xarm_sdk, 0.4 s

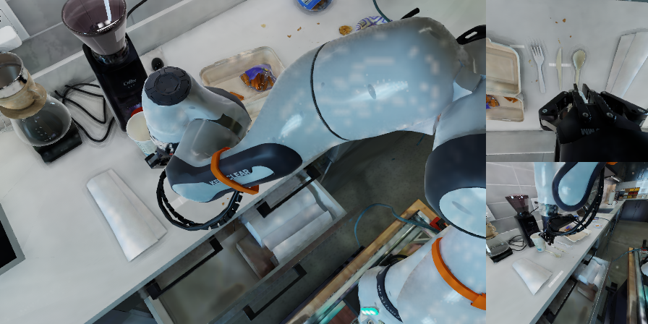R 548 208 87, 21 2 -98, 0 100 2, 16. Camera 149 327 836, 34 -29 -89, -63 -77 0
arm.set_servo_cartesian([547.9, 207.8, 86.8, 178.7, 12.0, 179.7])
arm.set_gripper_position(160)

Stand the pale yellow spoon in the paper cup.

arm.set_servo_cartesian([554.5, 209.2, 83.0, 180.0, 11.8, 180.4])
arm.set_gripper_position(161)
